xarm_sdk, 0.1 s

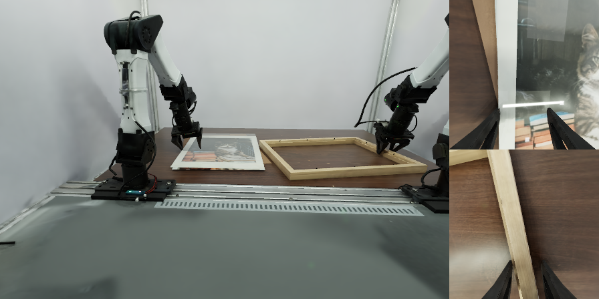R 322 -419 19, 33 1 -94, 0 -100 -1, 42. L 327 317 20, 30 -15 -94, 3 -99 16, 70. Camera -560 130 303, 95 6 -31, 6 -100 0
right.set_servo_cartesian([321.9, -419.3, 19.0, -179.6, -19.3, -0.2])
right.set_gripper_position(375)
left.set_servo_cartesian([327.1, 317.1, 20.2, 170.1, -16.9, 4.9])
left.set_gripper_position(625)

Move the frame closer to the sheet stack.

right.set_servo_cartesian([322.8, -419.1, 20.9, -179.6, -19.5, 0.3])
right.set_gripper_position(380)
left.set_servo_cartesian([327.4, 319.6, 20.0, 170.5, -16.9, 5.1])
left.set_gripper_position(624)
